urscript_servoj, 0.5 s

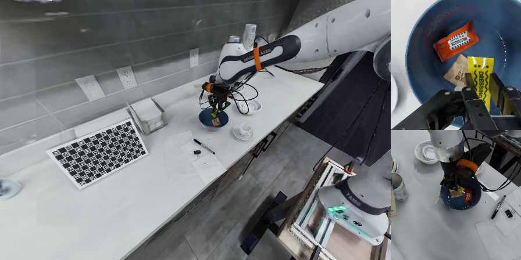R joints 11 30 -4 -96 13 124 78, 663 119 92, -3 17 -98, 98 21 0, 24. Camera 274 599 601, 51 -43 -74, -63 -78 1
servoj([0.1878, 0.5165, -0.0741, -1.6724, 0.2354, 2.1625, 1.3693])
rq_move(187)

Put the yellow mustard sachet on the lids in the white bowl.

servoj([0.1780, 0.5195, -0.0617, -1.6606, 0.2306, 2.1500, 1.3710])
rq_move(218)
